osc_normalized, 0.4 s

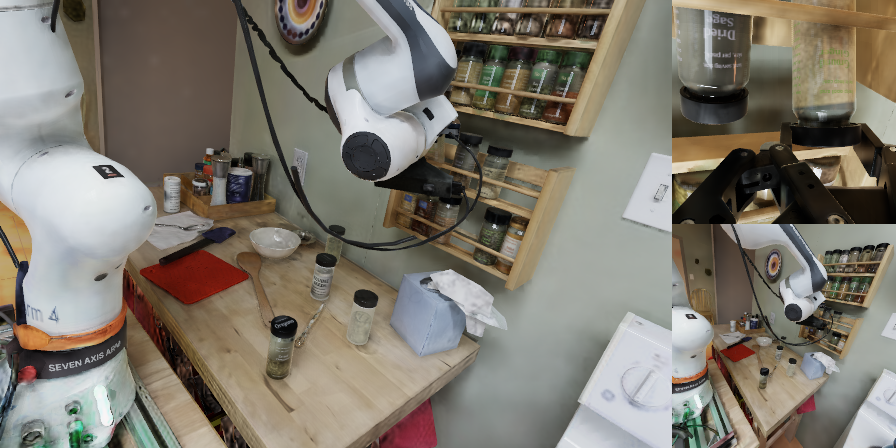R 616 -97 451, 95 31 11, -29 95 -13, 50. Camera -99 -521 510, 70 62 -36, 70 -69 17

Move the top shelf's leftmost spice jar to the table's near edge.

[-0.136, -0.003, 0.124, 0.006, 0.245, -0.025, 0.75]
